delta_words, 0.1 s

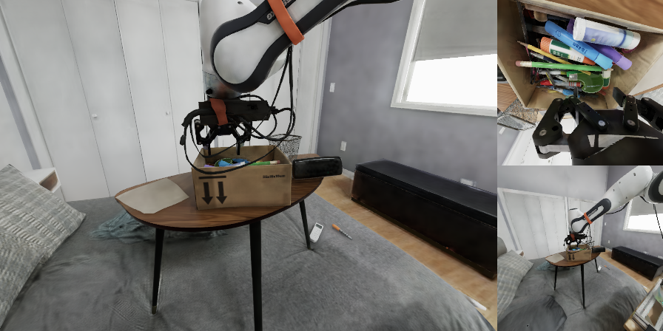R -72 152 580, -9 93 35, -97 0 -24, 73. Camera 261, -1 31 95, 100 3 0

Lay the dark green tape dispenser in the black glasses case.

R left 2 down 7 away 3 tipnear 1 close 1
